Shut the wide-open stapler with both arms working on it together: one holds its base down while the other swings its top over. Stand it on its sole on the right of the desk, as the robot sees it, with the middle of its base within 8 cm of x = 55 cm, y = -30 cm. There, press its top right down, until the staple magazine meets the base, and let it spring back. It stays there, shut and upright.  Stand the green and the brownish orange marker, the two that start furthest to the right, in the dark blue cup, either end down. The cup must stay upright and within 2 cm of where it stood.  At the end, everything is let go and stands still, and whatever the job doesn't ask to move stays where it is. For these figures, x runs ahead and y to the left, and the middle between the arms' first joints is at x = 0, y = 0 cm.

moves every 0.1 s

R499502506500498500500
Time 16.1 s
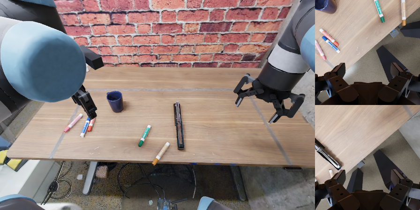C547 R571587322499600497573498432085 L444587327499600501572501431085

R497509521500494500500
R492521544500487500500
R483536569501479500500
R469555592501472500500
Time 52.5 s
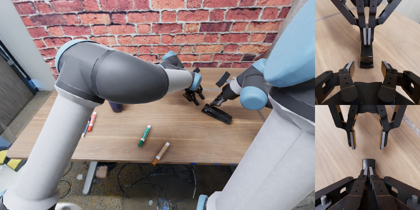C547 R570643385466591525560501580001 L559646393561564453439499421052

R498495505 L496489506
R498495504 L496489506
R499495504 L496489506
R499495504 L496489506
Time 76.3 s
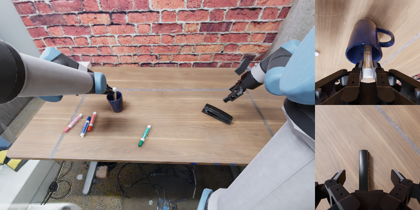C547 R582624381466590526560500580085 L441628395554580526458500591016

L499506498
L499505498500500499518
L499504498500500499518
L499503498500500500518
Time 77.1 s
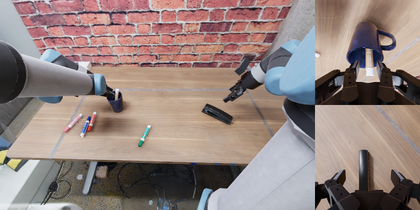C547 R582624381466590526560500580085 L440629394555580525458501591034

L490463496
L497452494498498503500
L504444492496497505500
L517438488491494510500
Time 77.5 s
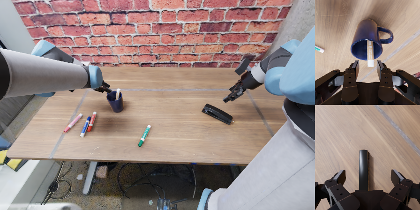C547 R582624381466590526560500580085 L439620393553581524456502590035

L527434484486491514500
L525447486488493512500
L519461489491494510500
L512475493495497506500
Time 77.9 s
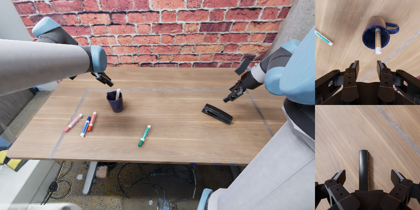C547 R582624381466590526560500580085 L444609389544588518451507587035

L506485497498498503500
L504490499
L502493500
L502494501
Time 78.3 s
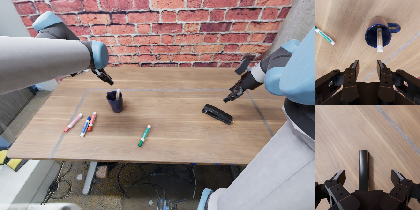C547 R582624381466590526560500580085 L445606389542589517450507586035

L501496501
L501498501
hold
hold
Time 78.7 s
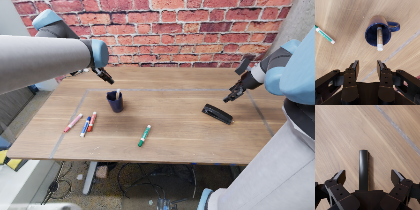C547 R582624381466590526560500580085 L445605389542589518450507586035

hold
hold
hold
hold
L499502499
L499502499
L499502499
L499502499
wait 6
L503503500498500500500
L510510500493498501500
L521522498486495503500
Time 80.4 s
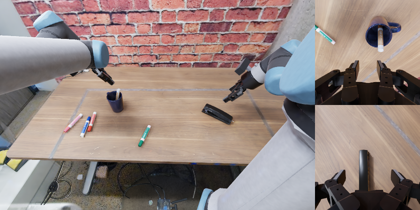C547 R582624381466590526560500580085 L446607389542590516449509586035

L534534496477491505500
L547547492468488509500
L558557485461485514500
L566563478456483520500
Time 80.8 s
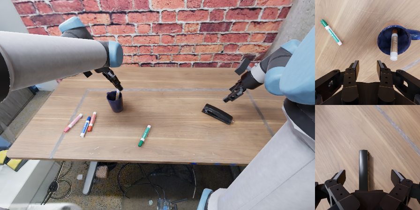C547 R582624381466590526560500580085 L456617387536593497441525576035

L570566469454481527500
L571565462454481533500
L569561456456482539500
L564554452460484544500
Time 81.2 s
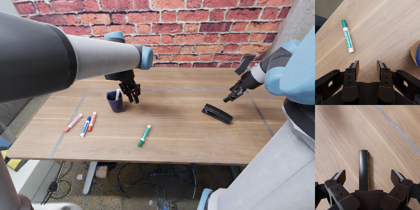C547 R582624381466590526560500580085 L470632380519593468425535556035

L558546451465487546500
L551537453471490546500
L543529457477493542500
L534521464483495536500
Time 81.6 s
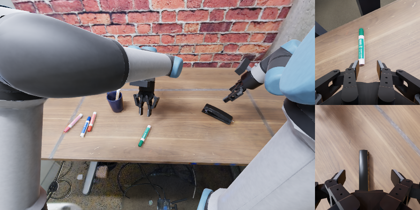C547 R582624381466590526560500580085 L484643367488579440409515538035

L525514474489497527500
L516508484494499518500
L510504491497500511500
L506502496499500506500
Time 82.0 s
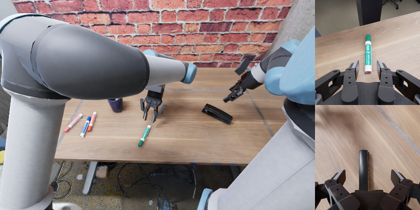C547 R582624381466590526560500580085 L489646362476571434407501536035

L504500499
L503500500
L503499501
L502499501
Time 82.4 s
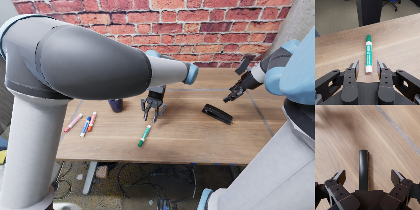C547 R582624381466590526560500580085 L489646362475571434407500535035

hold
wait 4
L498505496
L495510493
L495510493
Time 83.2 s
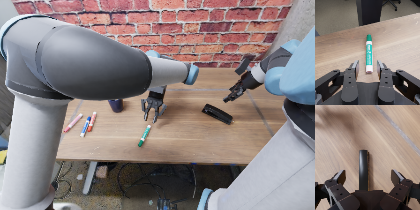C547 R582624381466590526560500580085 L489647361474571434407499536035

L494513491
L494514490
L494512491
L495513492
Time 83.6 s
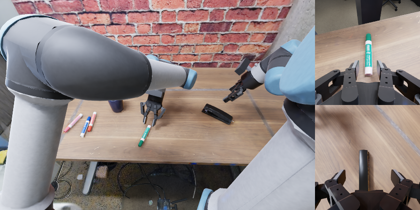C547 R582624381466590526560500580085 L488651359474570434407499536035

L495513492
L496512494
L497512495
L498510496
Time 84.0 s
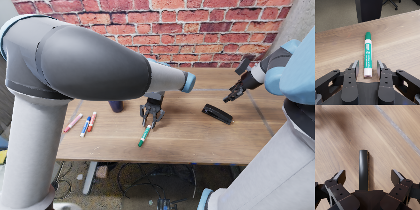C547 R582624381466590526560500580085 L487654358474571434407499536035

L498509497
L499507498
L499505498
L499503499499501500465
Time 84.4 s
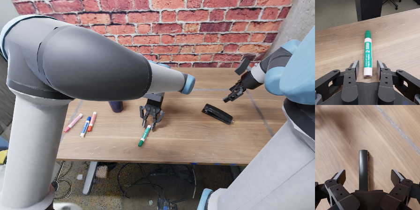C547 R582624381466590526560500580085 L487655358475571434407499536035

L499502499499501500465
L499501499499501500465
hold
L500500499500500500475
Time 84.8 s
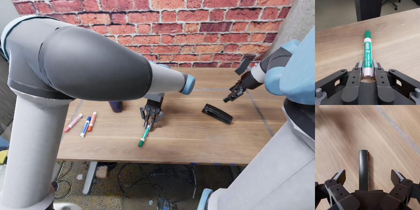C547 R582624381466590526560500580085 L487656357474570434407500536016

L500500499500500500484
L499492500502500499484
L499484501504501497484
L497472503511502494490
L495463506518503490490
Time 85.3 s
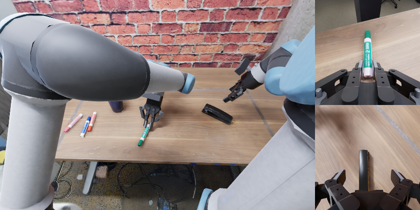C547 R582624381466590526560500580085 L487653358475573436407500537016

L490454511523504487490
L486449514527504485490
L479445519528505484490
L474443524529504484490
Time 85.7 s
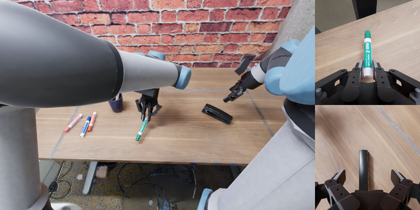C547 R582624381466590526560500580085 L484642361482587454409503541016

L468442528530505484490
L463442532530504483490
L459444535530504483490
L456445538530504483490
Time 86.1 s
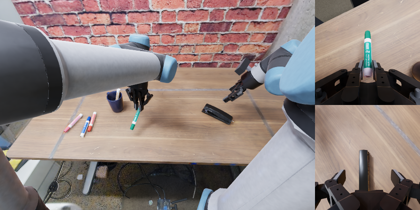C547 R582624381466590526560500580085 L477630367492596474411505545016

L453447539530505484490
L452449541530505484490
L451452541530505484490
L451454541530505484490
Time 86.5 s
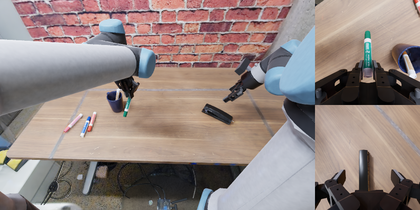C547 R582624381466590526560500580085 L465618378506600501414505550016

L452457539530504484490
L454459538530504484490
L457461535530504484490
L460463532530505484490
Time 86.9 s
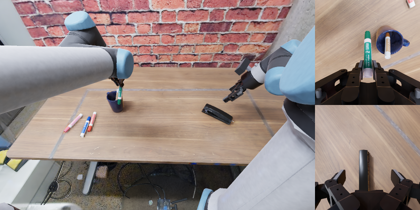C547 R582624381466590526560500580085 L455608387520595524416504555016

L464467528530505484490
L468470525530505484490
L477477517523503488490
L484484511515502491490
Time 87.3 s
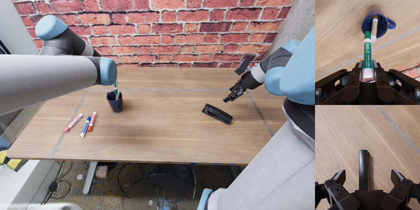C547 R582624381466590526560500580085 L447602394533584544419501559016

L490491505509501495490
L494495502504501497490
L497498501
L498499500
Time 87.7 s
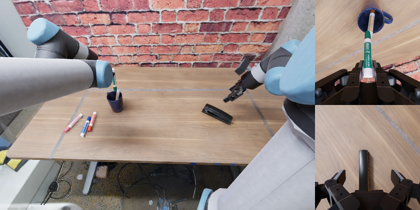C547 R582624381466590526560500580085 L446600395536580548420500559016

hold
hold
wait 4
L500506498
L500512497
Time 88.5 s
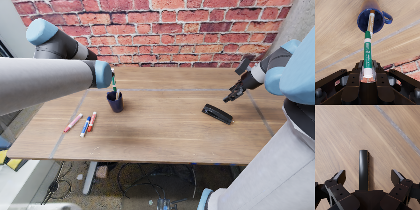C547 R582624381466590526560500580085 L445600394536580548420500559016

L499517496
L499521495
L499518496
L499519497
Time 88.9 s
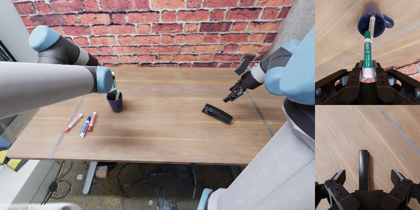C547 R582624381466590526560500580085 L445605393536580548420500559016

L499520497
L498521498
L498523498
L498518498
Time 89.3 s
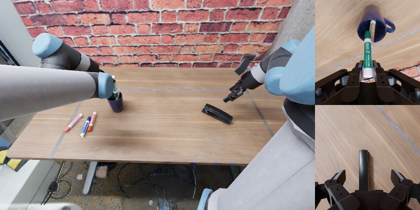C547 R582624381466590526560500580085 L445609393536580548420500559016

L498519498
L498519498
L498521498
L498523498
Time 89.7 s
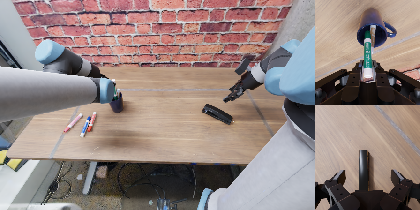C547 R582624381466590526560500580085 L444614392536580548420500559016

L499519498
L499519498
L499520498
L498521498
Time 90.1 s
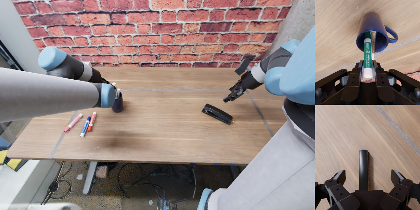C547 R582624381466590526560500580085 L444619392536580548420500559016

L498523498
L498518498
L498517498
L499516498
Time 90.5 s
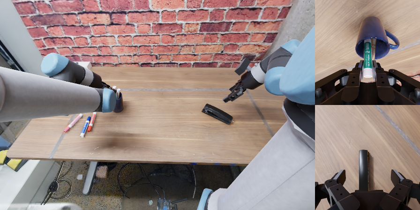C547 R582624381466590526560500580085 L444624391536580548420500559016

L499515498
L499514499
L499511499
L499509499
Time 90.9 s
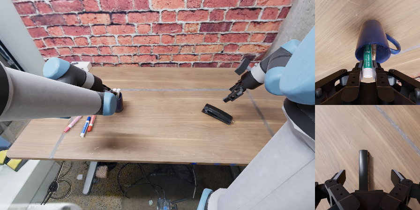C547 R582624381466590526560500580085 L443627391536580548420500559016

L499506499
L500504500
L500502500500500500518
L500501500500500500518
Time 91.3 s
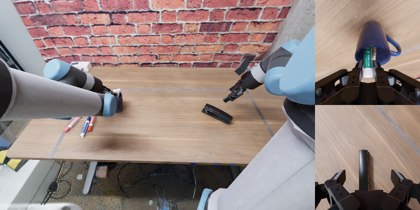C547 R582624381466590526560500580085 L443628390536580548420500559016

L500500500500500500518
L500500500500500500518
L498494498500500500516
L497489496
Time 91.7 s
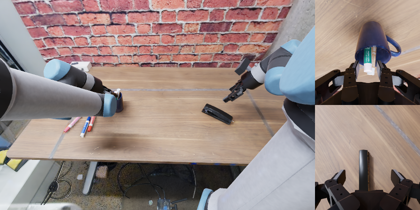C547 R582624381466590526560500580085 L443628390536580548420500559034

L495476494
L493464491
L490452487501500500540
L488443484501500500540
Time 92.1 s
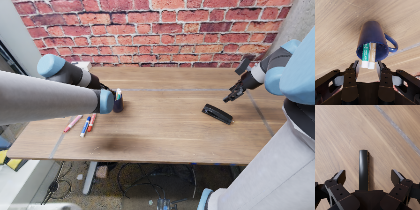C547 R582624381466590526560500580085 L442622388536580548420501559034

L487445484501500500540
L488449484501500500540
L491463488501500500540
L494474492501500500527
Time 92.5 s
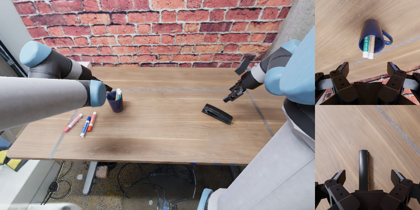C547 R582624381466590526560500580085 L439611384536580548419500559073

L497484496501500500512
L498490499501500500510
L499493500
L500494501
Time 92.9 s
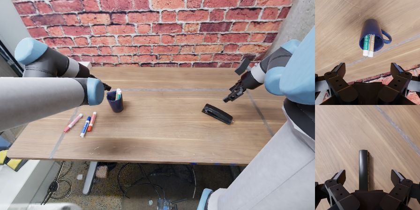C547 R582624381466590526560500580085 L438608383536580548419500559085

L500495501
L500497501
hold
hold
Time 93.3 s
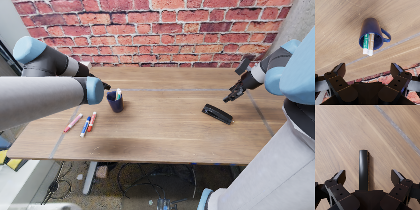C547 R582624381466590526560500580085 L438607384536580549419500559085

hold
hold
hold
hold
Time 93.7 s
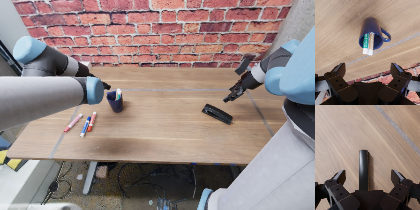C547 R582624381466590526560500580085 L438607384536580549419500559085

hold
hold
hold
hold
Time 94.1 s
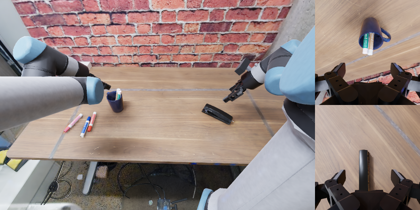C547 R582624381466590526560500580085 L438607384536580549419500559085

hold
hold
hold
hold
